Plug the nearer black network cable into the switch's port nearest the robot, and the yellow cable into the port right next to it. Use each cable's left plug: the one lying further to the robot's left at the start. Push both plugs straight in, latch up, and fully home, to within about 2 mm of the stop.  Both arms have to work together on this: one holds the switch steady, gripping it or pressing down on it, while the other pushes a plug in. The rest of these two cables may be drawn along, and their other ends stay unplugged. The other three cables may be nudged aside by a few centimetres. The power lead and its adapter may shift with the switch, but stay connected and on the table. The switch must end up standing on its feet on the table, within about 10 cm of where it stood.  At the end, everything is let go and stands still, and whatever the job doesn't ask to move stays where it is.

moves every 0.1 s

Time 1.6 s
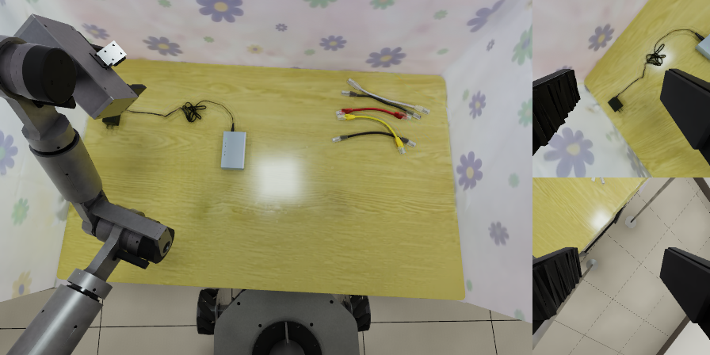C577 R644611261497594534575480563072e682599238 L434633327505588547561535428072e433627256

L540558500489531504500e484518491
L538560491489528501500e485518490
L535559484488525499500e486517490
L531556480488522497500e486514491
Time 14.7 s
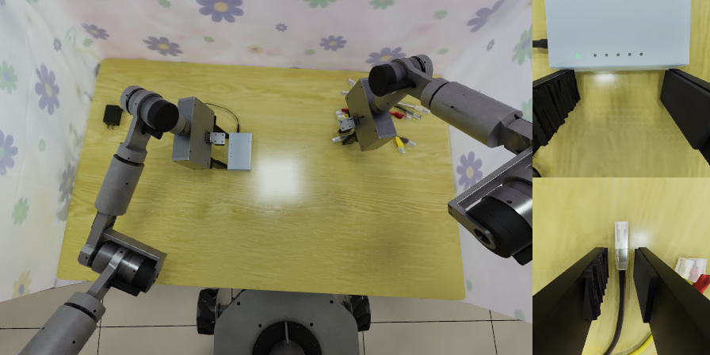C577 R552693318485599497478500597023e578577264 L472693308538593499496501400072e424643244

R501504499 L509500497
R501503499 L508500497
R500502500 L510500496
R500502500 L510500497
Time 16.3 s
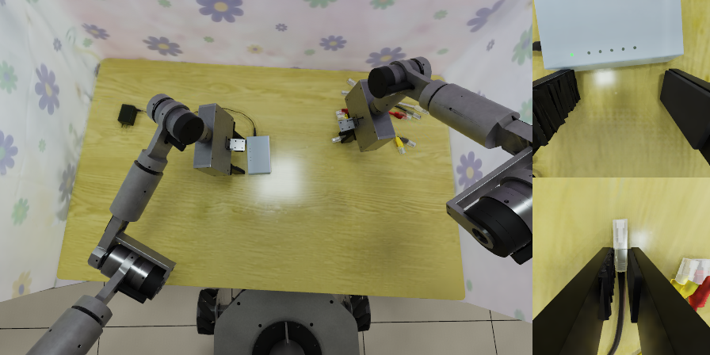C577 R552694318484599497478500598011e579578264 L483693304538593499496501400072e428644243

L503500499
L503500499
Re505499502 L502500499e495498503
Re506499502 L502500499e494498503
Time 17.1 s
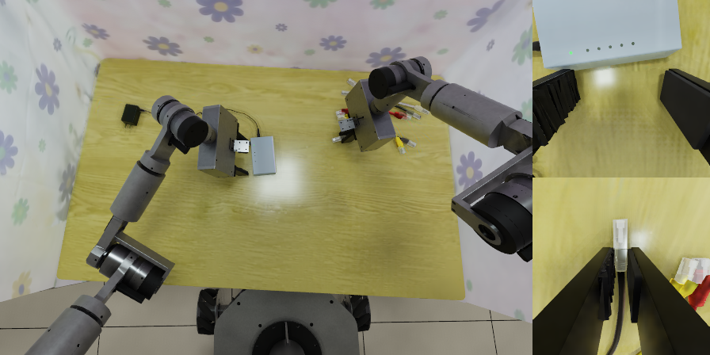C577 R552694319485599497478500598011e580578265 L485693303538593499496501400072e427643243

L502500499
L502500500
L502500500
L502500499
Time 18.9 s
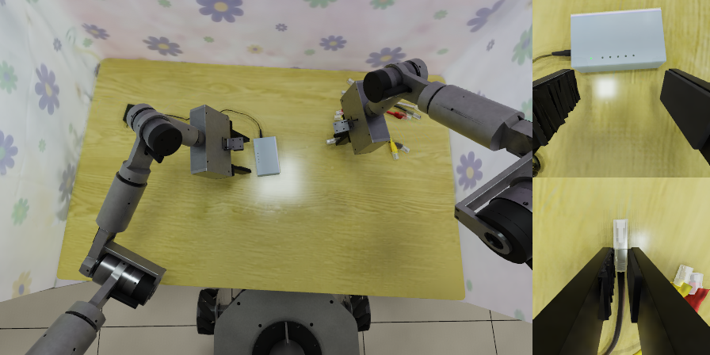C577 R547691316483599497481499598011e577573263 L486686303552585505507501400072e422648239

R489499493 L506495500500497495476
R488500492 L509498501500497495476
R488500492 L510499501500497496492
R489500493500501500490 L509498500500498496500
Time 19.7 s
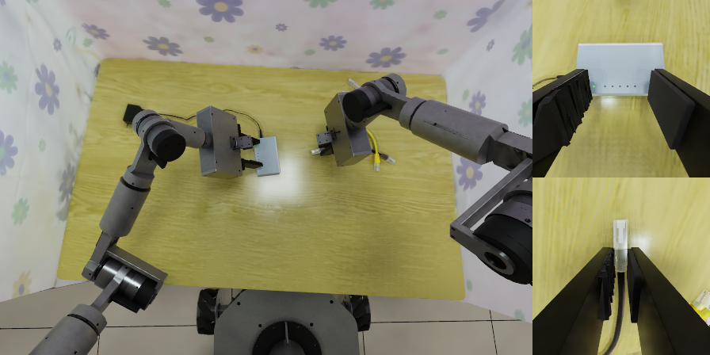C577 R537691309483598497482500598011e573571260 L494685304559581508512500401050e423649237

R491500495 L508501501
R491500494500501501490 L507501501
R489500494 L507502500
R488500493 L507503500
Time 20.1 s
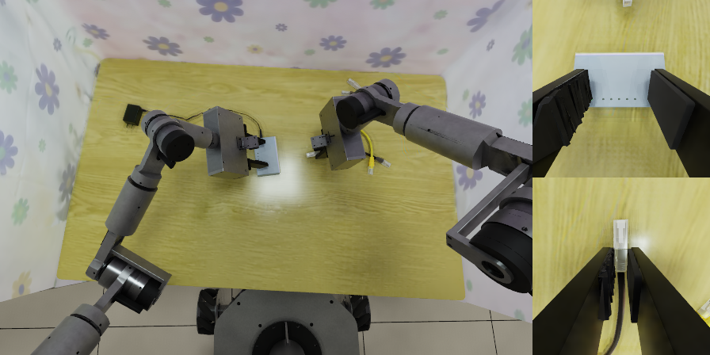C577 R533691306482598497483500599011e571571258 L497686304559581508512500401050e425648237

R489501493 L506503500e497497503
R492500495 L505501500e495497504
R492500495 L501502500
R492501495e502501501 L500502500
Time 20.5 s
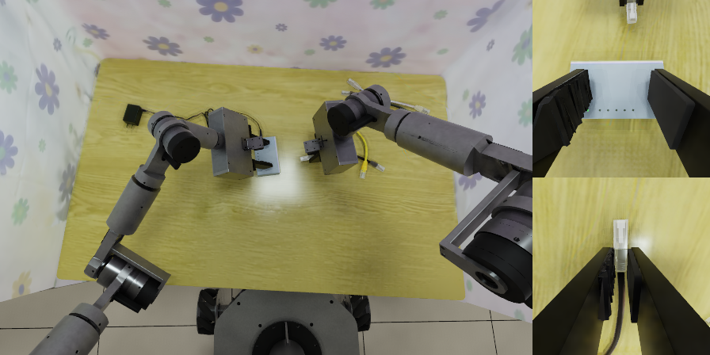C577 R529691303482598497483500599011e569571257 L499686304559580507512500401050e425648238

R492501496500501500490e503501502 L500502500
R492500496 L500502500
R493500497 L500502500
R494500497 L500502500
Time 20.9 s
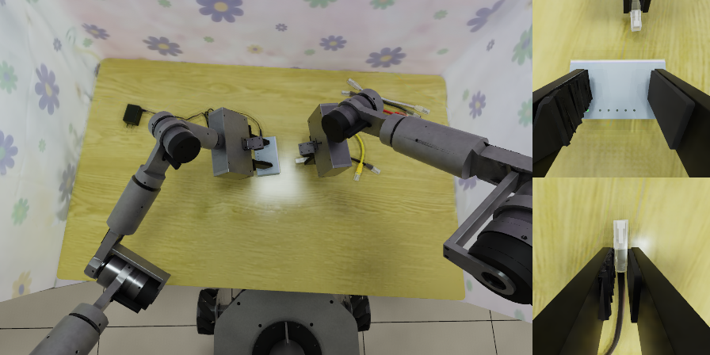C577 R526691302482598498485499599011e569571257 L499687304559580507512500401050e424648238

R494500497
R495501498 L500501500e494498503
R495501498 Le493498503
R496501498e504501503 L499502500
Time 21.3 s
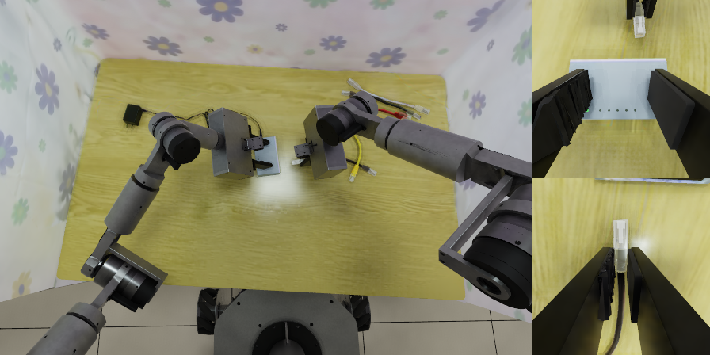C577 R524691301482598498484499599011e568572256 L499687304559580508512501401050e423648238

R496500498500501501490e506501504
R496500499 L500501500
R497500499 L500501500
R497500499
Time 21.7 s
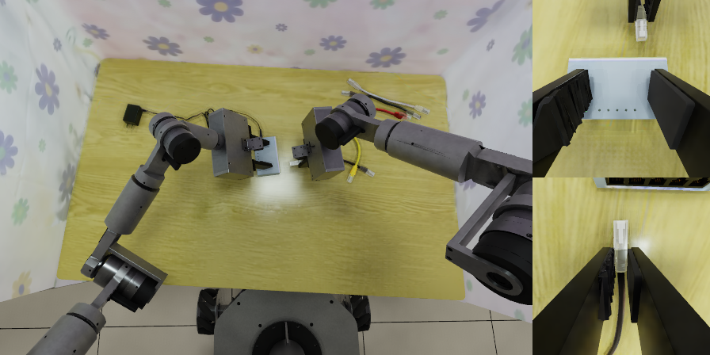C577 R523691301481598498485499599011e569572257 L499688304559580507512500401050e423648238

R498500499
L500501500
R498501499
R498501500e505503503 L500501500
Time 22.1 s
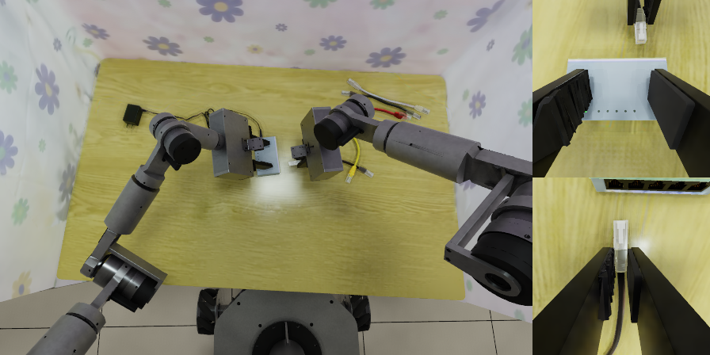C577 R522692300481598498485499599011e569572257 L499688304559580507512500401050e423648238

R498500500e506503504
R498500499
R497500499 L500501500
R497501500 L500501500e495498502
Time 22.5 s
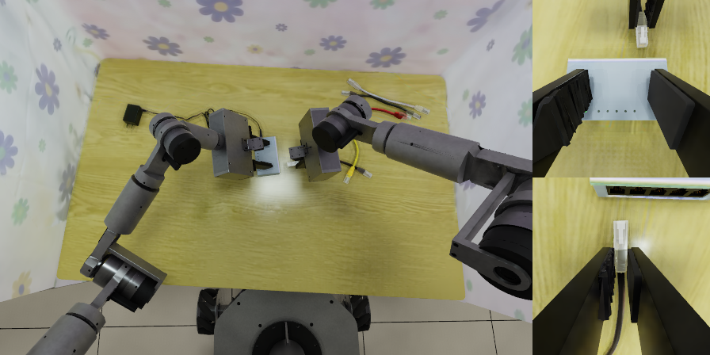C577 R521692300481598498485499599011e570573257 L499688304559580507512500401050e423648238

R498501500 L500501500e495498502
R498501499
R497500499 L500502500
Re506502504
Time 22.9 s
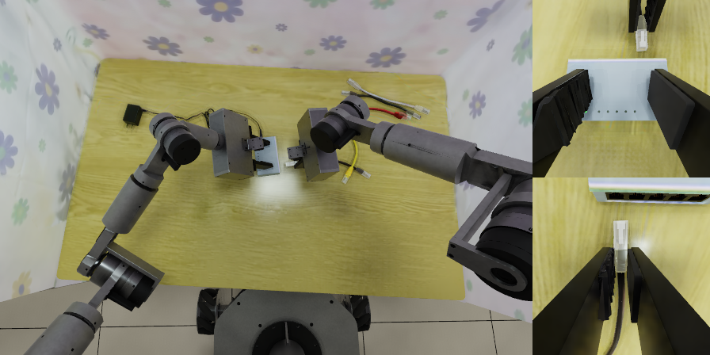C577 R520692300481598498485499599011e570573257 L499688304559580508512500401050e421647239

Re506502504
hold
hold
hold
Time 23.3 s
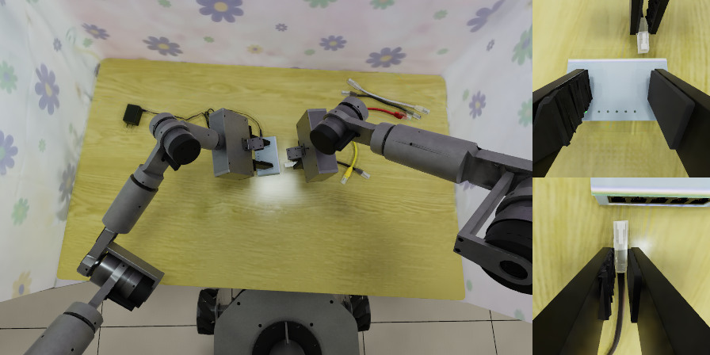C577 R520692300481598498486499599011e571574258 L499688304559580508512500401050e421647239

hold
hold
R498500500e500502500
R494500499e498504499
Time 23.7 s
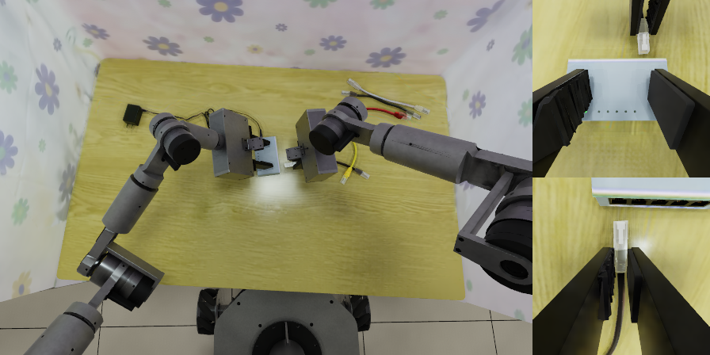C577 R519692300481598498485499599011e570574258 L499688304559580508512500401050e421647239

R494500500500501500490e497504499
R498500500e499503500
R499501500
hold
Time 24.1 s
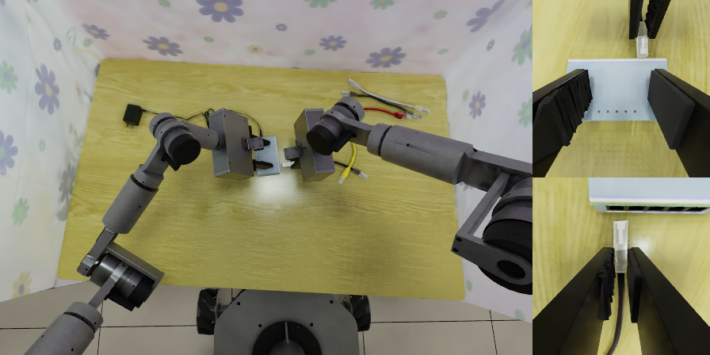C577 R518692300481598498486499599011e570575258 L499688304559580508512500401050e421647239

hold
hold
hold
R496500498e499502499
R487502494500499501490e495505497
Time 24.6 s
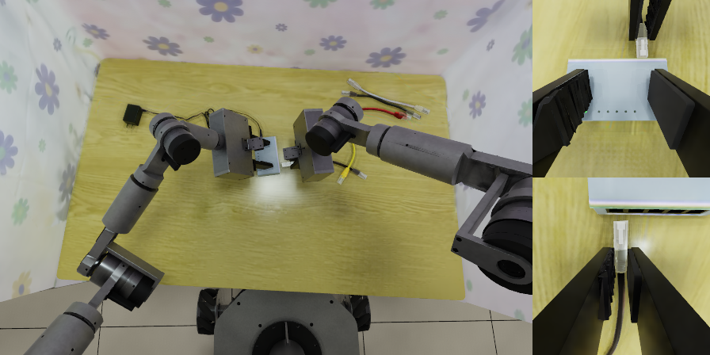C577 R517692299481598498486499599011e570575258 L499688304559580508512500401050e421647239

R485502493e494505496
R493502496e497503498
R498501499
hold
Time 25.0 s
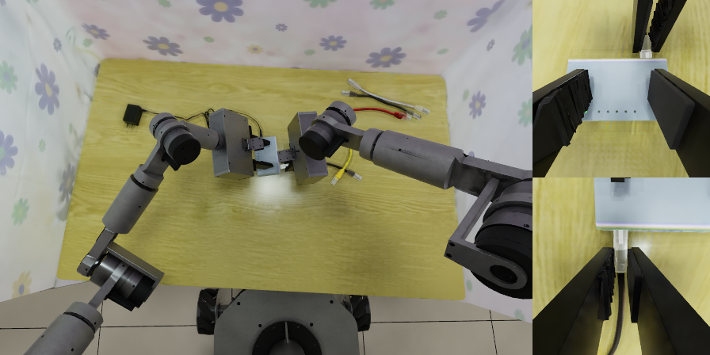C577 R514693298481598498486499599011e569577257 L499688304559580508512500401050e421647239

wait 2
R499500499
R498500499
R497500500
R498500500
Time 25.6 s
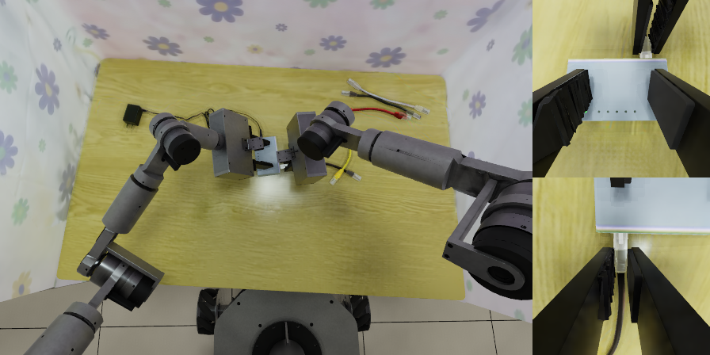C577 R514693298481598498486499599011e568577257 L499688304559580508512500401050e421647239

R498500499
R497500499
R497500499e505504503
R498501499e506504504
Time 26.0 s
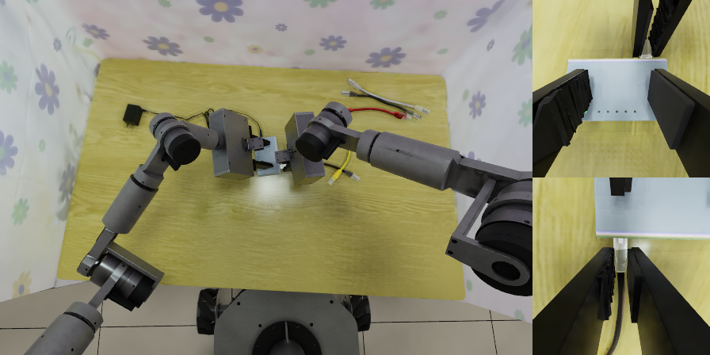C577 R513693298481598498485499599011e569578257 L499688304559580508512500401050e421647239

R496500499
R497500499
R497500499
R497500499
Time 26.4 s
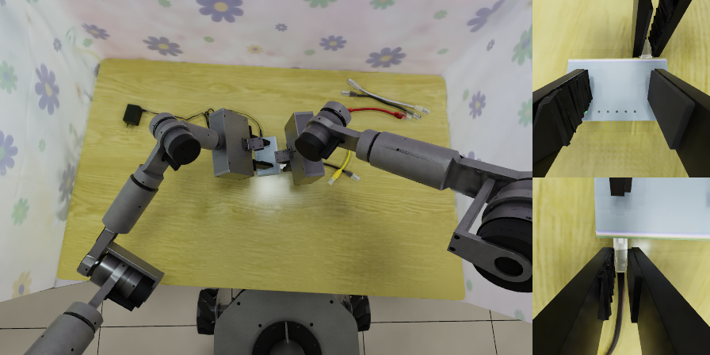C577 R513693298482598498485499599011e569579257 L499688304559580508512500401050e421647239

R498500499
hold
R498500499
R498500499
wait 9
R499500500500500501514
R500500500500501501514
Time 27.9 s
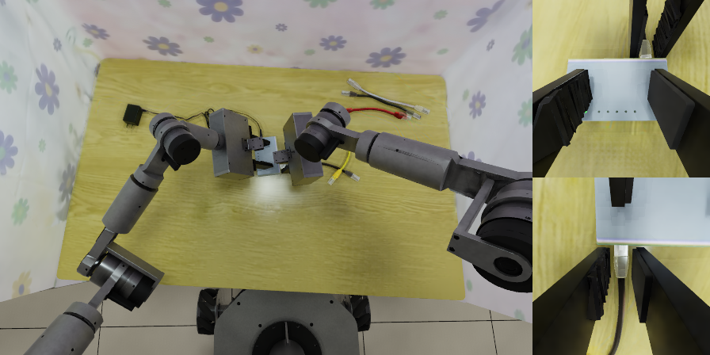C577 R511693298480598498485499599022e569578257 L499688304559580508512500401050e421647239

R501494499499500500509
R502488500
R500486501
R500491501
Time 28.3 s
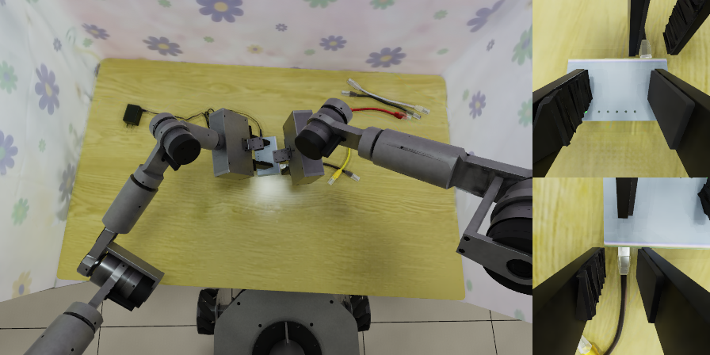C577 R511689297480598497485500599028e570576257 L499688304559580508512500401050e421647239

R500497501e506497503
Re505500503
hold
hold
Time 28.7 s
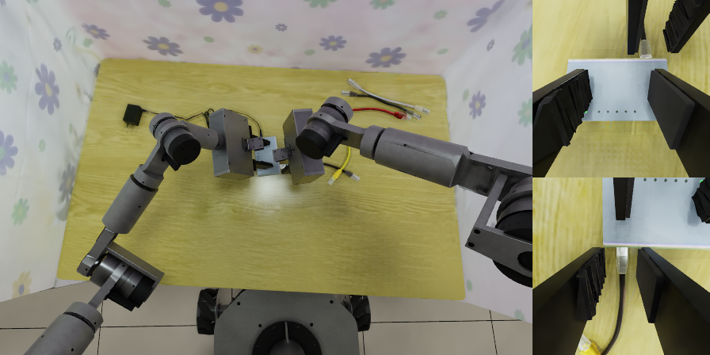C577 R511688298480598497485500599028e571576258 L499688304559580508512500401050e421647239

hold
hold
hold
R501500500500502501500e501496500
R505500502499507502500e503491501
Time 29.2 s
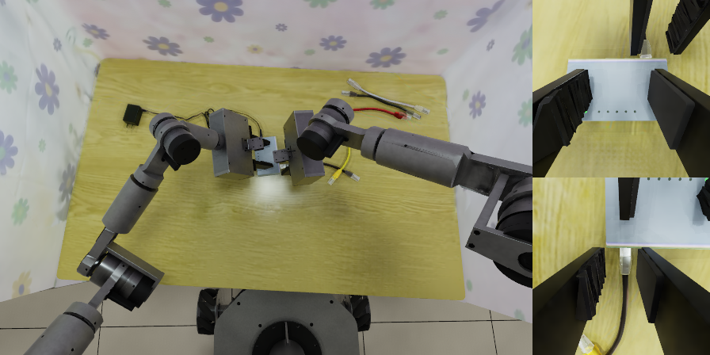C577 R512689297479598497487500599028e571574258 L499688304559580508512500401050e421647239

R512499506498514502500e505487502
R519498511498520503500e507482502
R526496517499524504500e508479502
R532495523499526504500e508478501
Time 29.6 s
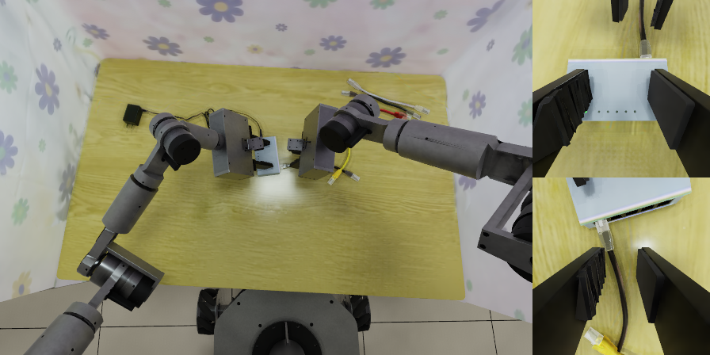C577 R520688302473596501518503598028e573568259 L499688304559580508512500401050e421647239

R535493526500525503500e507481500
R531493524501522502500e505484500
R521495516501514501500e503490500
R509498507501506500500e502495500
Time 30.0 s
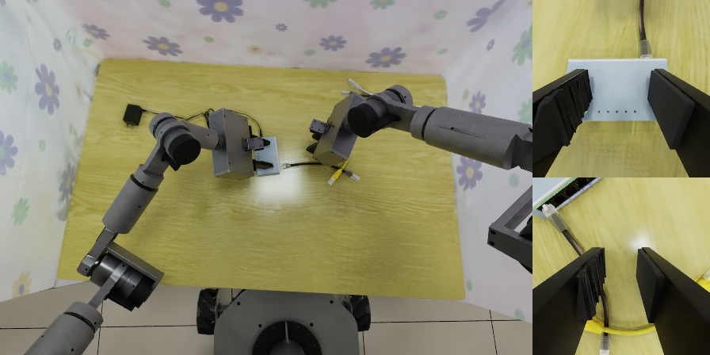C577 R530685311472596509542504591028e575563259 L499688304559580508512500401050e421647239

R503499502
hold
hold
hold
hold
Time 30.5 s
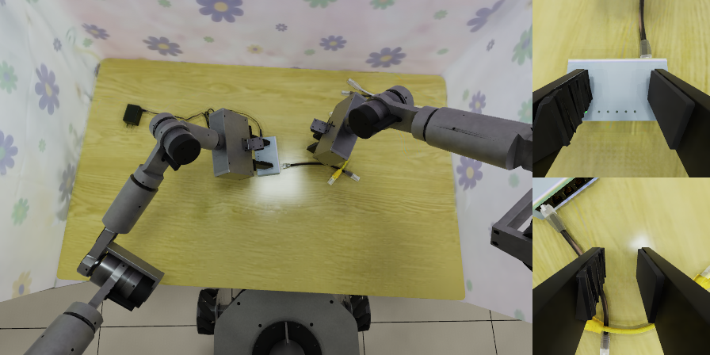C577 R530685311473596509542503590028e576562259 L499688304559580508512500401050e421647239

R502501501500502500500e500500500
R506502502499505501500e500500500
R511504504498509502500e500501500
R516506506498513502500e499501500
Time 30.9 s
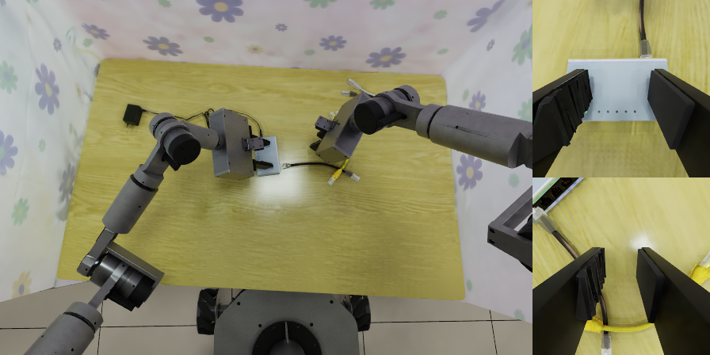C577 R533686312471595511552506585028e576562259 L499688304559580508512500401050e421647239

R519506509498516502500e498501500
R521505512498519502500e498501500
R522504514499520502500e498501500
R523503516501519503500e498501500
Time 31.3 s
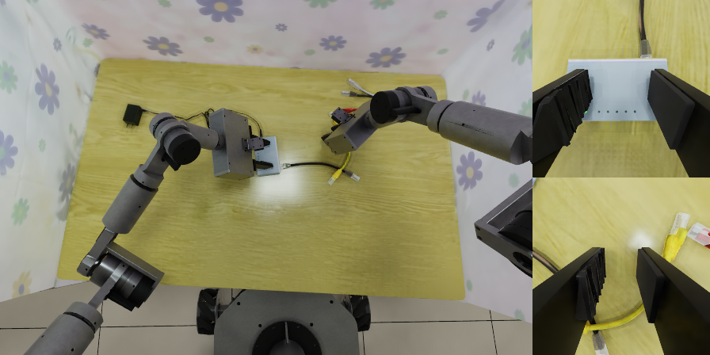C577 R542688318471594517573510567028e575563259 L499688304559580508512500401050e421647239

R522501517501518503500e497501500
R520499516501516502500e498501500
R515499513502512501500e498501500
R509499508501507500500e499501500
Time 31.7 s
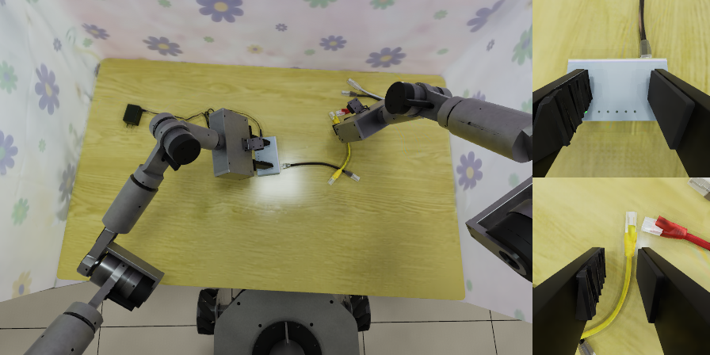C577 R549688324473593524585512551028e574563259 L499688304559580508512500401050e421647239

R504500503e499501500
hold
hold
hold
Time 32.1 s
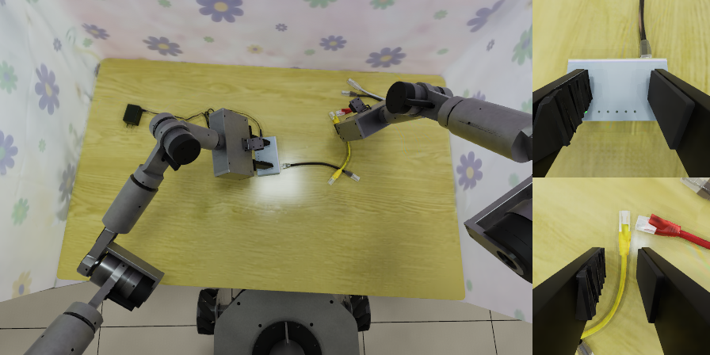C577 R550688324473593524586511550028e574563259 L499688304559580508512500401050e421647239

hold
R500502500501498500492
R501504499501497499492
R501505498501498498500
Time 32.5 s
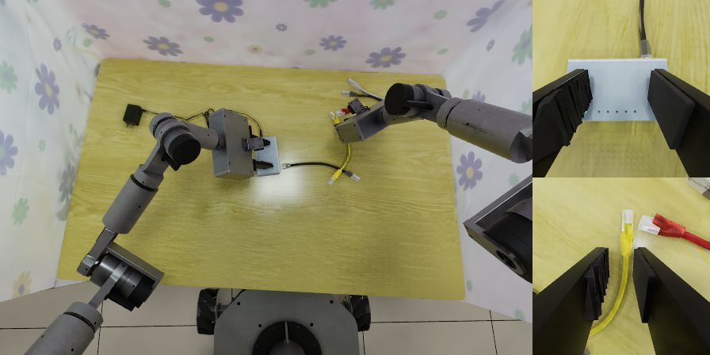C577 R549689324473593525584510553022e574564259 L499688304559580508512500401050e421647239

R501505499501498498500
R500505499501497498500
R500504499
R500502499
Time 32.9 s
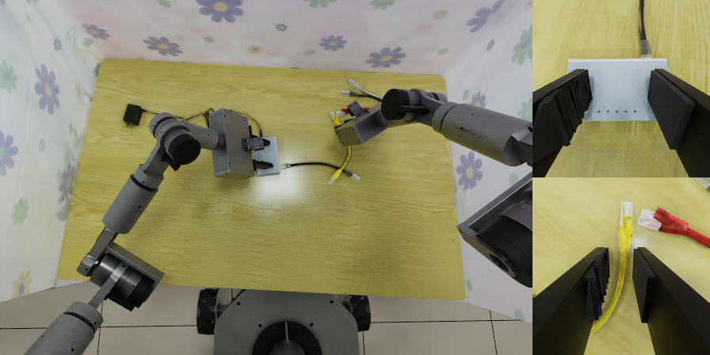C577 R550691324475594525583508555021e573565259 L499688304559580508512500401050e421647239

R500502500
R500503500
R500503500
R500503500
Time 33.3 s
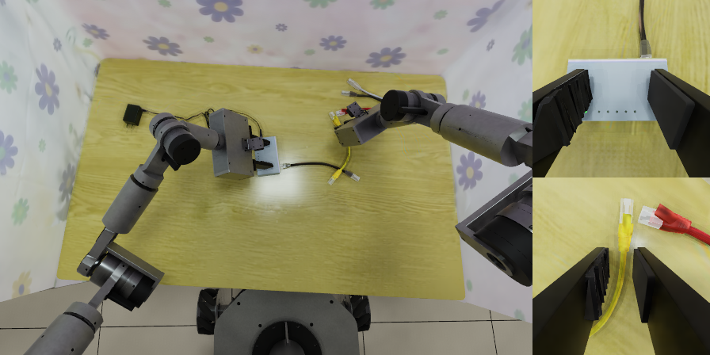C577 R550692324475594525583508555021e573566259 L499688304559580508512500401050e421647239

R500503500
R501502500
R500502500
R500502500
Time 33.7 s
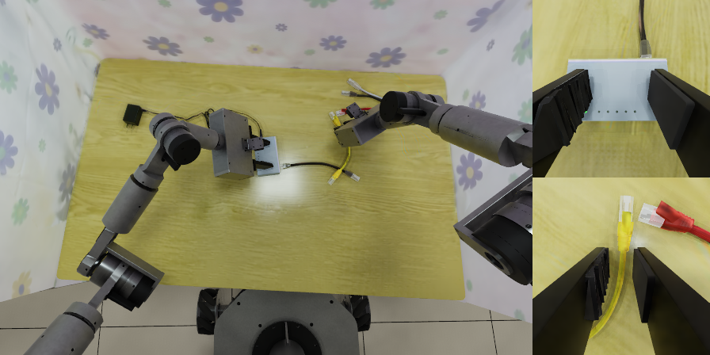C577 R550693324475594525583508555021e573566259 L499688304559580508512500401050e421647239

R500502500
R500502500
R500503500
R500503500
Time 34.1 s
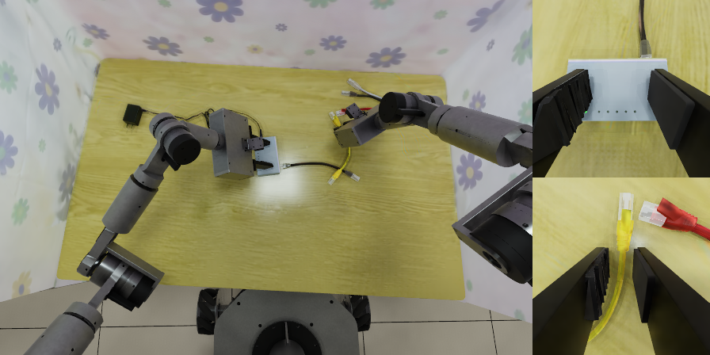C577 R550694324475594525583508555021e573567260 L499688304559580508512500401050e421647239

R501503499
R501501500500499500479
R500500500500499500479
hold
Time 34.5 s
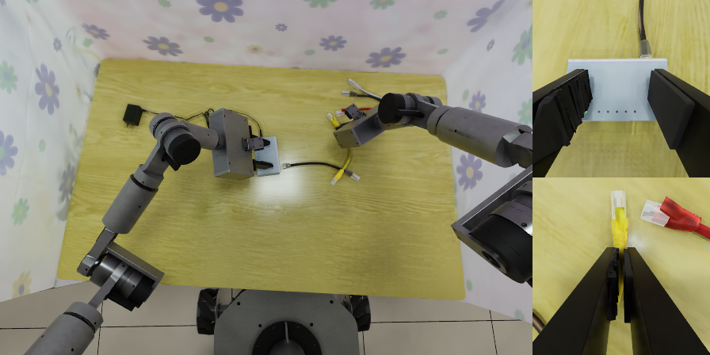C577 R550694324475594525583507556004e573567260 L499688304559580508512500401050e421647239

hold
hold
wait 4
R499496499501493499497
R498491499501485499497
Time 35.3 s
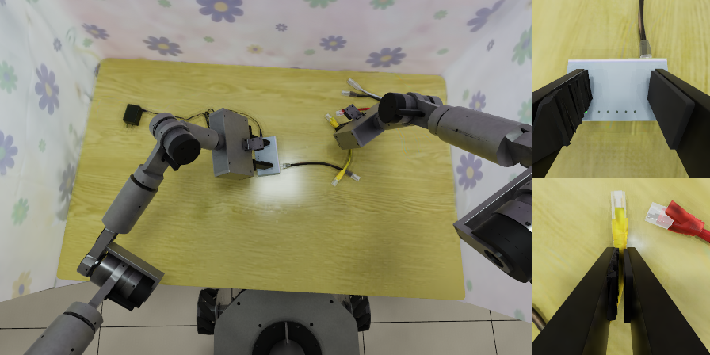C577 R549693323474594523578506562004e574567260 L499688304559580508512500401050e421647239

R496490497501483499497
R494492494501483499497
R491495492501485499497
R490497491501488499497
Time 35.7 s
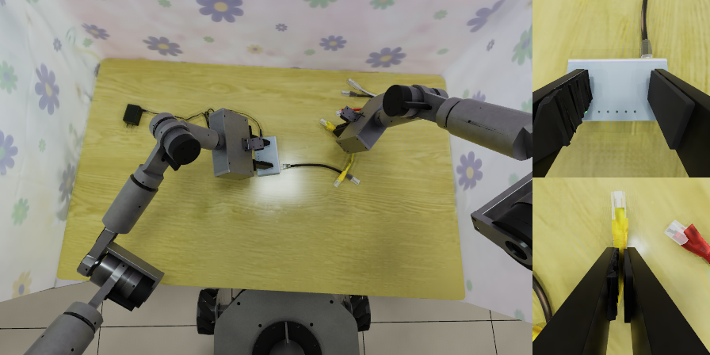C577 R546690320470594519561504579004e577564261 L499688304559580508512500401050e421647239

R490498490501489499497
R489499491501490499497
R489500491501491499497
R489500490501491499497e502498500
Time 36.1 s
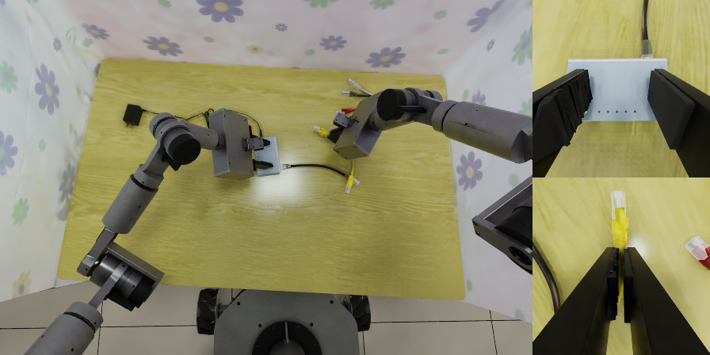C577 R542690316470594516549501587004e576564260 L499688304559580508512500401050e421647239

R489499490500491500497e503498501
R493499494500495500497
R494500495500496499497
R490500493501493500497
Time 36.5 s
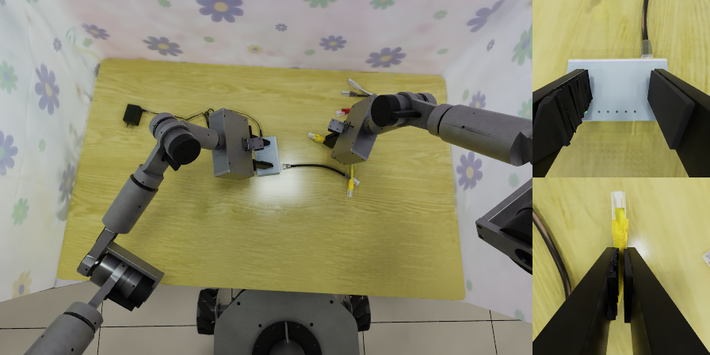C577 R539690313469594513541501591004e576563260 L499688304559580508512500401050e421647239

R489500491501491500497
R489500491500492499497
R492500493500494499497
R492500495501494500497e502500501
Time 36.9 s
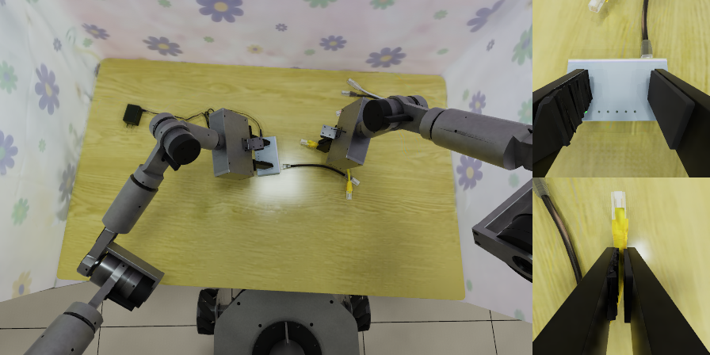C577 R535690310468594510530500596004e574563259 L499688304559580508512500401050e421647239

R491501494501494500497e503501502
R490501493500494500497
R493500495500494499497
R494501496501494499497
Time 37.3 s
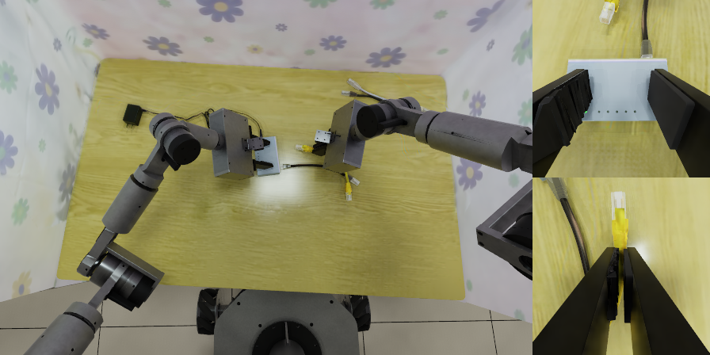C577 R532690308468595508522499598004e575564259 L499688304559580508512500401050e421647239

R494501496501495500497
R496500497
R496500498500497500497
R495501498500495499497
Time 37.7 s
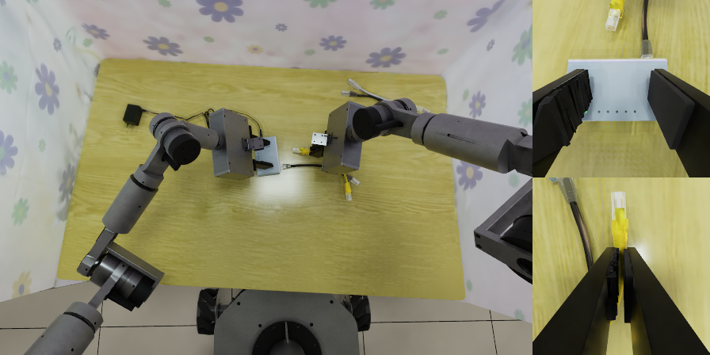C577 R530690307468595507516498599004e574564259 L499688304559580508512500401050e421647239

R495501498500495499497
R496501498500496500497e505502503
R497501498500496500497e507501504
R497501498500496500497
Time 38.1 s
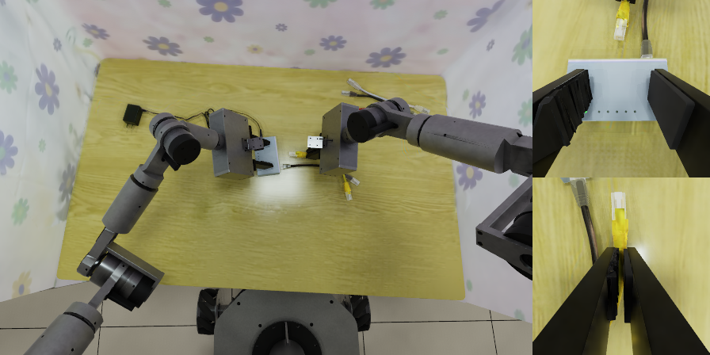C577 R528691305468595505508498600004e575565259 L499688304559580508512500401050e421647239

R497501498500497500497
R497500499501497500497
R497500499
R498500499500498500497
